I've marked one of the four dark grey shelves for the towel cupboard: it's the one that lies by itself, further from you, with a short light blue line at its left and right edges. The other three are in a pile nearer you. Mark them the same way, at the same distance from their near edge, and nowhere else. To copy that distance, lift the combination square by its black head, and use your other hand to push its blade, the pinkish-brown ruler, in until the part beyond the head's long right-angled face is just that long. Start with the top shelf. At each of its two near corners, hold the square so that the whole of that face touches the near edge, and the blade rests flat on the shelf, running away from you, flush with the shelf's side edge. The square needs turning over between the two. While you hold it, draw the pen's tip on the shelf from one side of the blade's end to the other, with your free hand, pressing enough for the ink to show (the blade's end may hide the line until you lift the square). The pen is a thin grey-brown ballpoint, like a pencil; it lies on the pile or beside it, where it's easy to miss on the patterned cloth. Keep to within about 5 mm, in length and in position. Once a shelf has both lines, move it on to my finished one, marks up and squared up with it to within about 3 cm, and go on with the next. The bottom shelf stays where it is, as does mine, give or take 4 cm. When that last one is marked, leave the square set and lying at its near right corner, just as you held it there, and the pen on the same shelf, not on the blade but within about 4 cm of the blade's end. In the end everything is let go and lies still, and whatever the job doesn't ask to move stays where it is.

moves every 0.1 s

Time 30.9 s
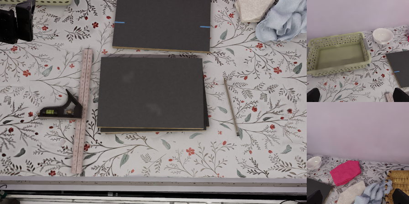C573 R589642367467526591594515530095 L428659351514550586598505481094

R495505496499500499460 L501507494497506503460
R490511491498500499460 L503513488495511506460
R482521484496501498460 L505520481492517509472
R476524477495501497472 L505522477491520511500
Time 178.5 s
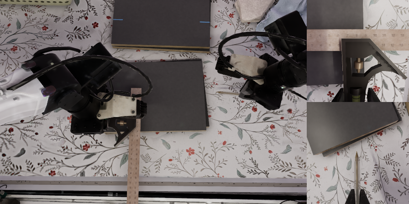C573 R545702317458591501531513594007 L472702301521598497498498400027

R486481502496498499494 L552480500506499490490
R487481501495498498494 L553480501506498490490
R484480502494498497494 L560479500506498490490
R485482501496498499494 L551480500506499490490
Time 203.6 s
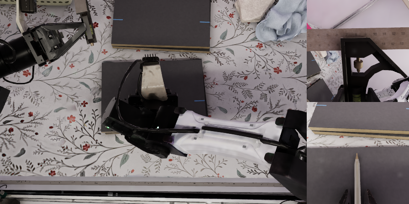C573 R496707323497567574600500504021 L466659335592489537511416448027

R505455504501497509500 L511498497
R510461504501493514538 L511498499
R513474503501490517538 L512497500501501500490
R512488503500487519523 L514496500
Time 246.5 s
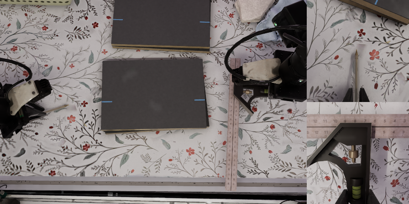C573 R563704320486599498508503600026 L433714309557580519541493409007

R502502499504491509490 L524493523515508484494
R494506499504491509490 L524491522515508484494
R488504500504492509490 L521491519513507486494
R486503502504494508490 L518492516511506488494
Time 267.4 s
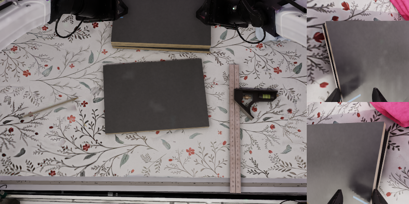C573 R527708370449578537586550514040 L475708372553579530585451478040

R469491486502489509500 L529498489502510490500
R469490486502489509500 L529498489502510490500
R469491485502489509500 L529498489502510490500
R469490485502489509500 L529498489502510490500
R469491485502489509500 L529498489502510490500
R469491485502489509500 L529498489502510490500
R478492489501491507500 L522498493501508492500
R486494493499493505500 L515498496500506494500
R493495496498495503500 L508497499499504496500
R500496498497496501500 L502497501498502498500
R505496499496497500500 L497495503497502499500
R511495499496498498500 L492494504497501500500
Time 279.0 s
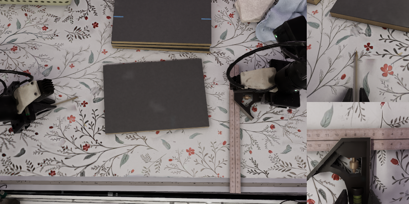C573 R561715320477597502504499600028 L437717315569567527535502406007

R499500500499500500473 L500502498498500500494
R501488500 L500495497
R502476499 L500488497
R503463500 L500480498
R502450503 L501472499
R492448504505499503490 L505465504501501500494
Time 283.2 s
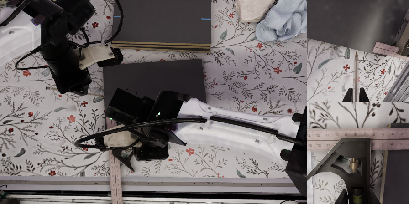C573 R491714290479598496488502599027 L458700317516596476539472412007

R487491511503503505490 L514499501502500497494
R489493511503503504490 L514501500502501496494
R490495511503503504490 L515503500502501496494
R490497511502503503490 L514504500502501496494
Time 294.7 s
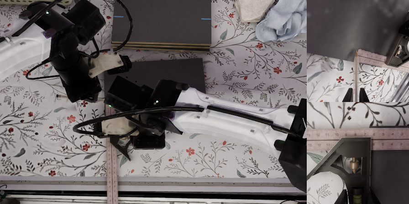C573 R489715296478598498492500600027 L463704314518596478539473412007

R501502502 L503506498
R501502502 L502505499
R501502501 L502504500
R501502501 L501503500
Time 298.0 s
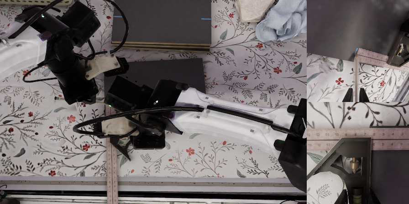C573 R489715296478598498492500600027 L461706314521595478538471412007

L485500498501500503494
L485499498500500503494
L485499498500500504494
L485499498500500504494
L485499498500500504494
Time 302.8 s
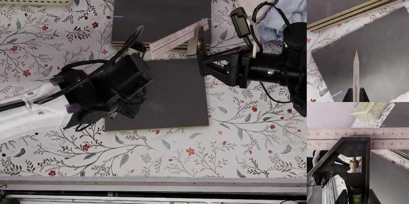C573 R522680329407527525537574556027 L484700319518588544592500461007

R508426509506508533490 L521508516518473496494
R510430509506508533490 L522504517519473495494
R511436509505509531490 L521505516520474496494
R513441511504511530490 L519506515519474496494
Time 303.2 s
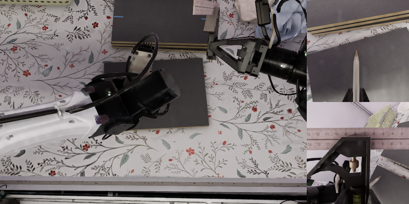C573 R526671334407507535524584548027 L492701321511581558598501480007

R509448506505508523490 L517510513519474497494
R505452501509505518490 L515513512519474498494
R501457496511502512490 L507518509516479500494
R499463494511500509490 L500521506512484501494
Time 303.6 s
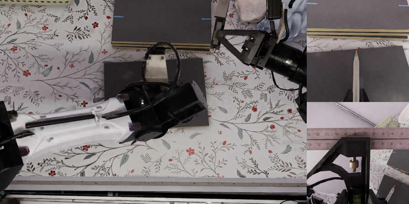C573 R528666336409497542517588544027 L499704324503574568600498498007

R499468493511500507490 L493521504510489502494
R499470493510500506490 L494515504509492502494
R499471493510500505490 L495514503508494502494
R500475495509500504490 L496516502507495503494
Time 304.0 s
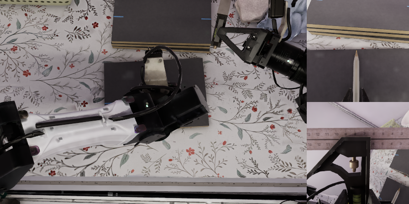C573 R528664336410493542515587546027 L498707325499572570600497504007

R500478494508500504490 L497519501506496503494
R499483495507499503490 L496518501506497503494
R499490496504499502490 L496518501506497503494
R499498498 L496518501506497503494
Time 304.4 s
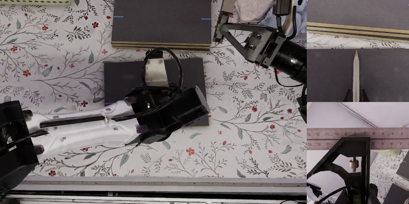C573 R529658335410487541512584553027 L499708325500572570600496504007

R499503500 L494519500506497504494
R499504500 L493520500506497505494
R499504500 L492518499506497505494
R499504500 L492517499506497505494
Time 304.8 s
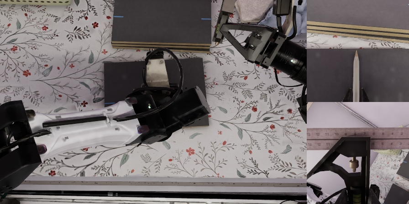C573 R528658335410486541512584553027 L499709325500571570600496504007

R499504500 L492516499506497505494
R499503500 L492516499505497505494
R499503500 L492514499505497505494
R499504500 L494507500504498503494
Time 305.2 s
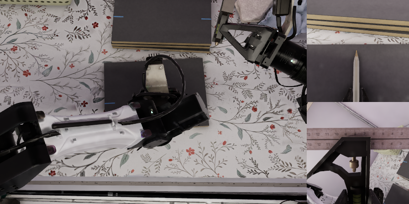C573 R528658335410487541512584553027 L498713324496570572600500506007

R500503500 L497499502504498501494
R500503501 L498497502
R500502501 L500497502
L500498501
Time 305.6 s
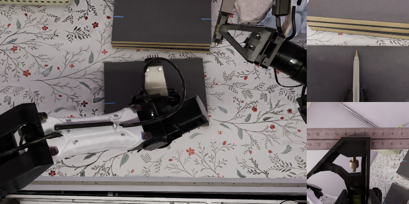C573 R528658335410487541512585552027 L497713325495567574600500507007

hold
hold
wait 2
L501499500499501500515
L501499500499501500515
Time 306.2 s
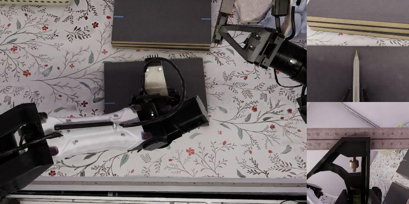C573 R528659335410488541512585552027 L497713325495567574600500507014

L501499500499501500513
hold
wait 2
R496500499 L501487500
R492500497500499500490 L501475499
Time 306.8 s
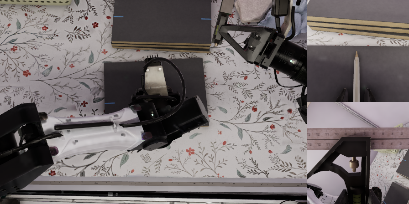C573 R528659335409488541512585552027 L497713325494567574600501507020

R490500497 L498461501500503495500
R488500498 L497448503500505490500
R492499501 L497453503500505490500
R491499503500501500490 L496459503501508485538
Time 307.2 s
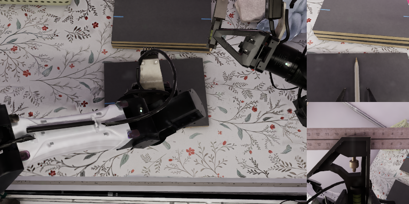C573 R525659333408488538510585552027 L496701325501567574600494503027

R490499504 L494472504501510482538
R486498504501501500490 L490481502501513480524
R483498503 L496473505502515475500
R482499504501500500490 L504463507504517471500
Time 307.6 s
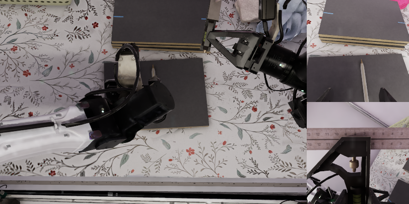C573 R522658331408488536509585552027 L489698324517567573598481495058

R481500505 L507459506505518469500
R481500505501500500490 L508459505505518469500
R480499504 L507460503505519469500
R481499503502501500490 L507460502505519469500
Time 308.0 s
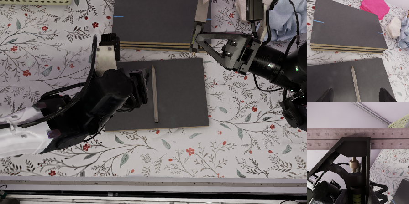C573 R517659330407488534508586551027 L487691326541558570589458483058

R481498503502501500490 L505459500506520469500
R483498503502500500490 L505457499506520469500
R484498503 L505455498507521469500
R485499501502500499490 L505454497507521469500
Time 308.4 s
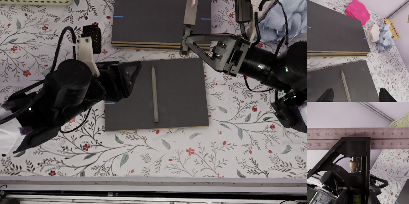C573 R512659329406488532506586551027 L484685328562545564574438473058

R484499500 L503453496508521469500
R485499499502500499490 L502453493508521469500
R485499499502500500490 L501452492508522468500
R486499499502500500490 L500450490508522468500
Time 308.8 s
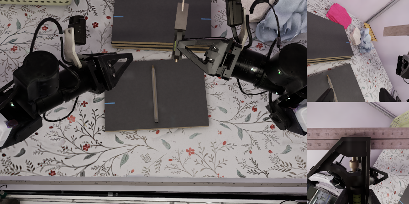C573 R508659327405489529506586551027 L482678329578527556553424462058

R487499498502500500490 L499450489508522468500
R487498497503499500490 L503455485507523470500
R487497496503499500490 L505461482506523472500
R487497496503499500490 L514467475505523477500
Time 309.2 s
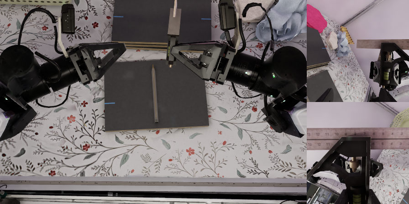C573 R506659324404489527504586551027 L482668329590504544526415454058

R487497495503499500490 L518470471505521481500
R490497498 L517474473505517486500
R491497500503500501490 L517478476505513490500
R493497502 L518481478505511492500
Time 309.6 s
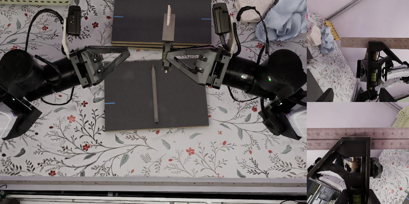C573 R504659322404489524503586551027 L486665325594494534512413452058

R493497502503501501490 L517483481505509494500
R493496501503501501490 L515484485505508495500
R494495501503501501490 L513485488505507495500
R494494502503501501490 L513486489505506495500
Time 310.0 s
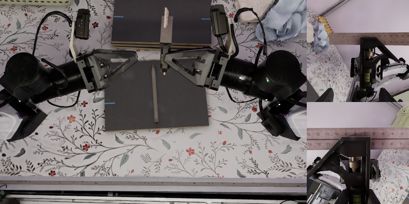C573 R503660321403490524503586551027 L489664322595492530509413451058

R494494502503501501490 L513487489504506496500
R494495502503501501490 L513488488504506496500
R494495502503501501490 L510487490504505496500
R495495503503501501490 L507488492504504496500
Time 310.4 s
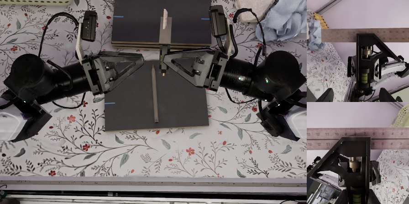C573 R502660321403490523503586551027 L492664320596492527507414450058

R495495503503501501490 L505490494503504497500
R495495504503501501490 L504490495503504497500
R496496503503501501490 L504490495503504497500
R498498502 L504490495503503497500
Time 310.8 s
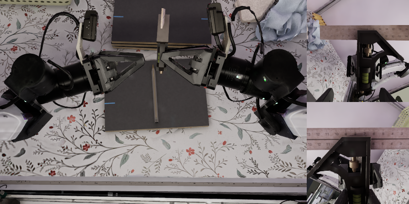C573 R501659321403489523502585552027 L492663321596491527506414450058

L503492495503503497500
L502494495502503497500
L501495496502502498500
L501496497
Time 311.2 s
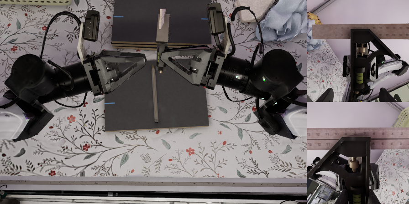C573 R501659322404489524503585553027 L493662320596489525503415448058

L500497499
L500498499
hold
hold
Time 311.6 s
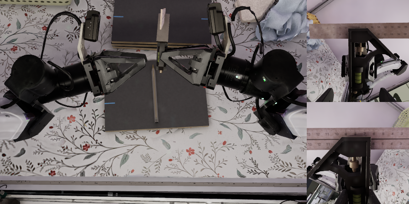C573 R501659322404488524503585553027 L493661319596488524503415447058

hold
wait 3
R497501497 L502499497500501501500
R495501494500498500490 L504499493500502501500
R495501494 L504499493
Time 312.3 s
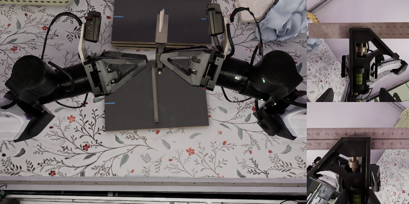C573 R500658321403488523502584553027 L494661318596488523502415447058

R495501494 L505499492500503501500
R496500494500498500490 L505498493500503502500
R496500494 L505498493500503502500
R496500494 L505498492500503502500
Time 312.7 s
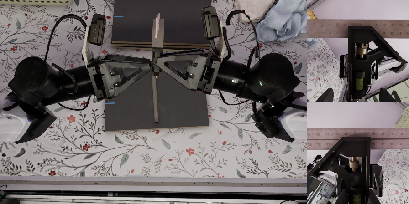C573 R499659319403488521501584554027 L495661316597489521501415448058

R495500493500498500490 L505497491500503502500
R495500494 L505497491500503502500
R497500496 L503497494
L502497496
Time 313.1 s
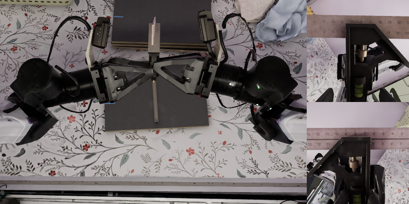C573 R498659317403488519500584554027 L497661314598490519501414449058

L500498498
L500498499
L500497499
L500497499
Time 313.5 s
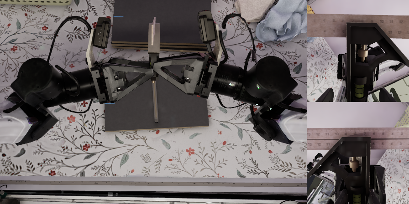C573 R498659317403488519500584554027 L497661314598490519501414449058

L500497499
L500498499
hold
hold
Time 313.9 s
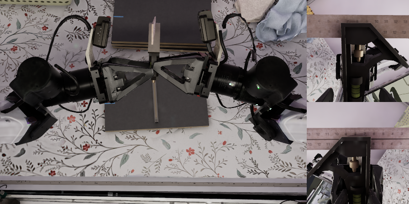C573 R498659317403488519500584554027 L497660314598490518501415448058

hold
hold
hold
L500500500500500499460
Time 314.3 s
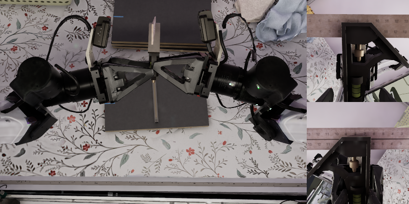C573 R498659317403488519500584554027 L497661314598491518501415448051

L500500500500500499460
L500500500500500499460
L500499500500500499475
L500499500500500499475
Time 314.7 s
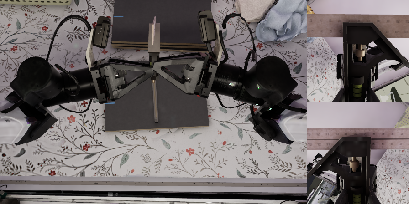C573 R498658317403487519500584554027 L497661314598491518502415448026

L500500500500500499475
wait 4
R500501500500500499528
R500501500500500500528
R500501500499500500526
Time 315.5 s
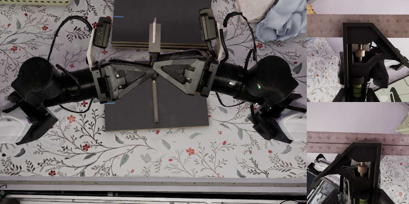C573 R498656317403485519498583556053 L497662314598491518502414449026

R500507499497499498500 L499496499
R500510499496499497500 L499495499
R500510499496499497500 L499495499
R500510499496499497500 L499495499
R508509509496502497500 L491495510502497499490
R515509518496505497500 L484495521502494499490
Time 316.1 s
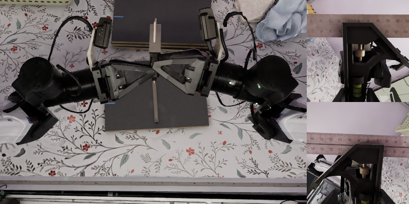C573 R498657318403486520499583556054 L497662314598491518502414449026

R520509525497508496500 L477497527503492501490
R522510527498510495500 L471499530504492503490
R514514517498511490474 L470505519507497509490
R506519508499511485474 L471510504510503515490
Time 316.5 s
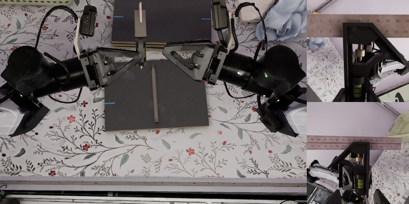C573 R503658325405490529508584554037 L490663322597495524508415448026

R501525503499512481483 L472514489512508519490
R498530500499513478500 L474517482513512522490
R497536501498514476500 L473523480513513524490
R498537503498514475500 L473530480511513525490
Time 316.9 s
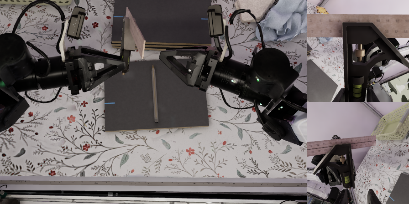C573 R501664323408507538528581552028 L482665318598509516518424437026

R499534505499515475500 L472532481510514526490
R500529506500515476500 L472530480510514526490
R500526505501515476500 L472525480510515525490
R501525505501515476500 L472521479511516524490
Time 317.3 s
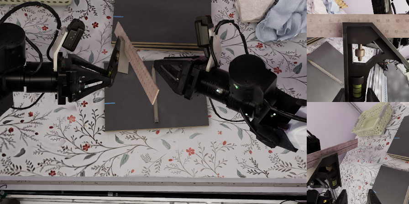C573 R500672323417526549550572547028 L475674315594533510529437428026

R502525505501515476500 L471520477510517523490
R503525505500515476500 L469521475509517523490
R503528505500515476500 L468522474508516524490
R503532505499515475500 L466521474508515524490
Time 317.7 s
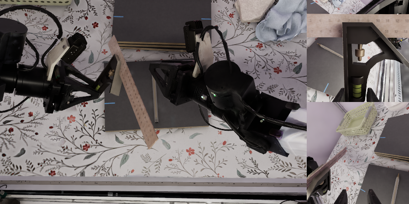C573 R498675323429539558568561541028 L468681310585552502531453418026

R504538505499515473500 L467519473508515524490
R505542504498515472500 L467518473507515523490
R507541503498516472500 L467517474507515523490
R507539503499516473500 L467517474506515523490
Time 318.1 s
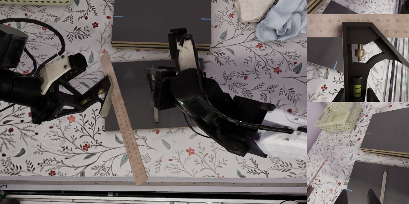C573 R496682323446553566583545533028 L460687306571570500530470410026

R508537502499516473500 L467516473506515523490
R509537502499516473500 L467515473505514523490
R510537501498517473500 L468515472505514523490
R512538501499517474500 L468516471504514523490
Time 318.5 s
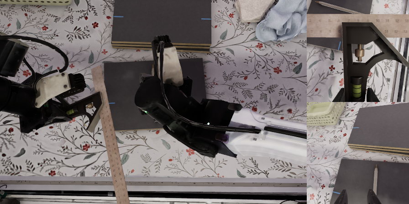C573 R493689323465562571594526523028 L452691302554584502524487404026

R513542500499516474500 L467517471503513523490
R516543499499515476500 L467519470501512522490
R516538500499513479500 L469519471499509520490
R517532500500510484500 L472519471496507518490
